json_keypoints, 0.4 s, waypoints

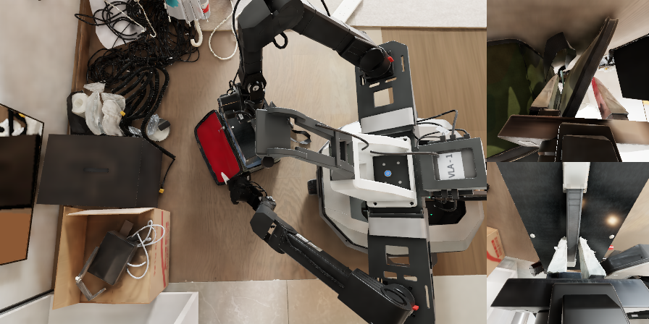R 301 -211 298, 0 0 -100, -91 -42 0, 19. L 386 -53 76, 55 -62 -56, 83 45 31, 60. Camera 328 113 1193, 0 -18 -98, -100 -1 0
{"right": {"points": [301.5, -210.9, 417.7, 319.1, -202.7, 297.7, 283.8, -219.3, 297.7]}, "left": {"points": [319.7, 21.1, 143.3, 418.7, -35.2, 88.6, 352.5, -71.4, 63.7]}}

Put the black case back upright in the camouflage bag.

{"right": {"points": [299.5, -212.0, 401.7, 306.7, -208.0, 281.6, 288.7, -216.7, 281.8]}, "left": {"points": [321.2, 20.8, 144.4, 420.3, -35.2, 89.3, 353.6, -71.6, 64.3]}}
